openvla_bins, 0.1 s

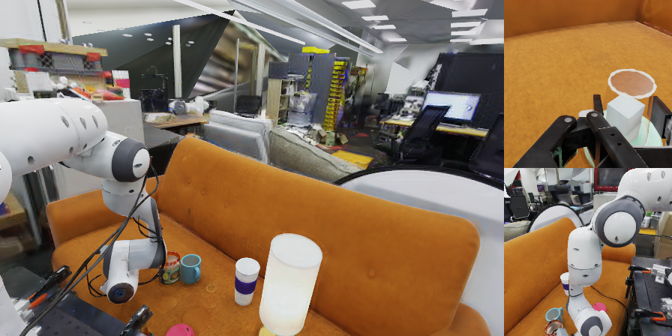R -523 370 1050, -40 -2 92, 92 -6 40, 48. Camera 820, 7 -94 -34

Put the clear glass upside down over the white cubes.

128 128 128 128 128 128 141
